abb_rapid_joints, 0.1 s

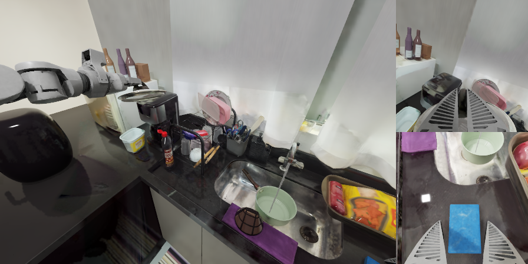R joints -126 -65 46 -84 24 -8 53, 221 -599 209, 23 21 -95, 66 -76 -1, 99. L joints 0 83 38 -114 -111 24 19, 742 263 706, 91 -31 -27, -24 -93 27, 16. Base. Camera 60 25 894, 84 -2 -54, -3 -100 -1
T_ROB_R: MoveAbsJ [-126.2,-65.2,45.9,-84.4,23.8,-8.0,53.0], vmax, fine, tool0;
T_ROB_R: g_MoveTo 99.2;
T_ROB_L: MoveAbsJ [0.4,82.6,37.7,-114.0,-111.1,23.7,19.0], vmax, fine, tool0;
T_ROB_L: g_MoveTo 16.3;
Set_base [0.0,0.0,0.0];

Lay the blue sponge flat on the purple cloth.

T_ROB_R: MoveAbsJ [-125.7,-65.5,45.0,-83.9,23.9,-7.6,52.7], vmax, fine, tool0;
T_ROB_R: g_MoveTo 100.2;
T_ROB_L: g_MoveTo 0.0;
